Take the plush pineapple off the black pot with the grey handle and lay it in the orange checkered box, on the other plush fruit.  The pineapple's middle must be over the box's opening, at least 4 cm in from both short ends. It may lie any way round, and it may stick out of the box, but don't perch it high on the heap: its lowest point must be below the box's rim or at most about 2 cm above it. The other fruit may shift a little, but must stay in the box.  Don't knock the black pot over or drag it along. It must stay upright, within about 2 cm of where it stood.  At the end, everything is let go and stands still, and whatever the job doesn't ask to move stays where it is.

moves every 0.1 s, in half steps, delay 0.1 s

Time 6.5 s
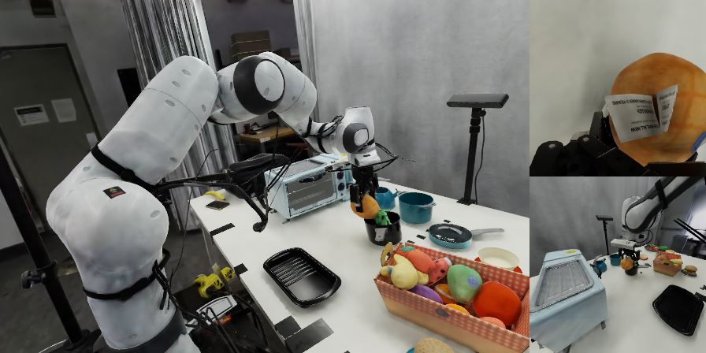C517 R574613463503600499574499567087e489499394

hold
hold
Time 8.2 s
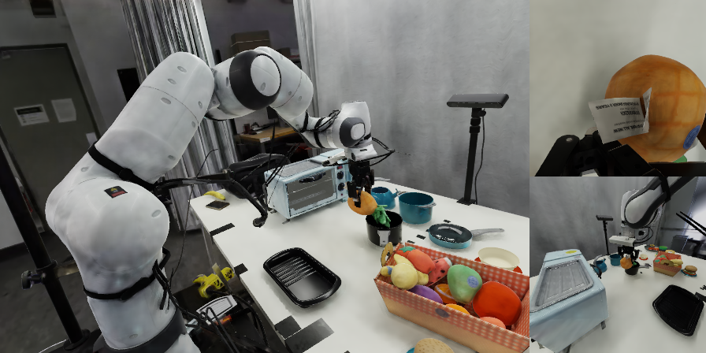C517 R572607465503600500573498568070e487496394

R489386496495484497490
R500390457495470493490
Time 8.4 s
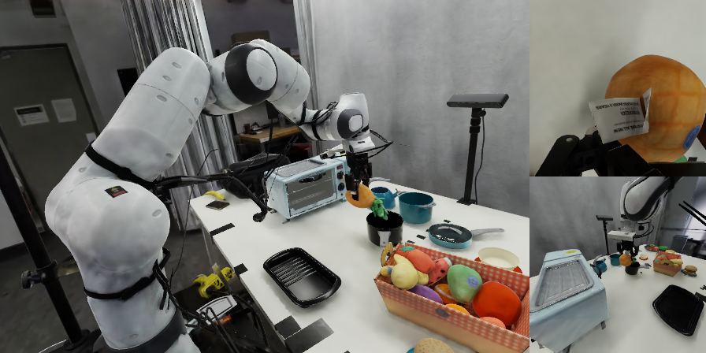C517 R571600467503600501572497570070e486493393

R508400417492458491490
R512432388492456491490
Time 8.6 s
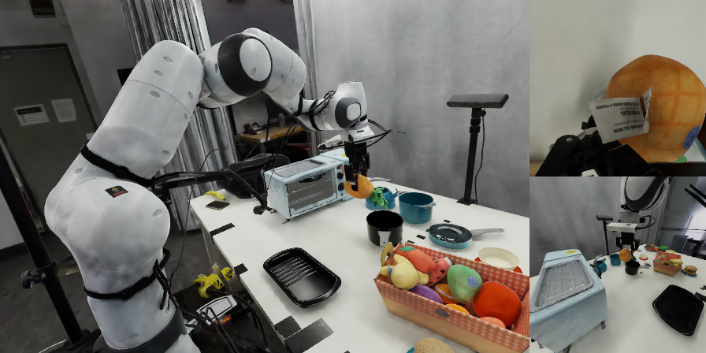C517 R572592467505600502566496575070e484488390

R514458376492458491490
R515478381494462491490
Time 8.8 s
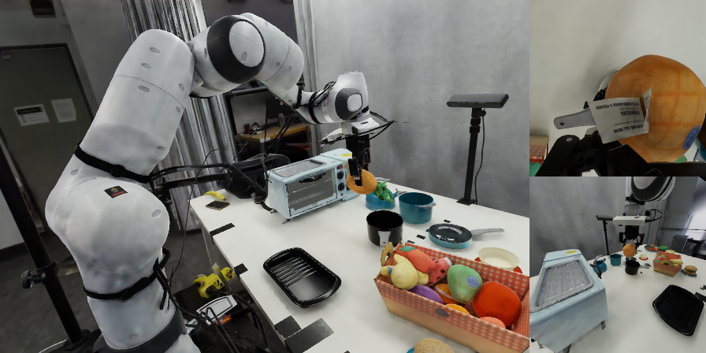C517 R573586460506600501557496582070e482482387

R514490386496462489490
R513496390496462489490
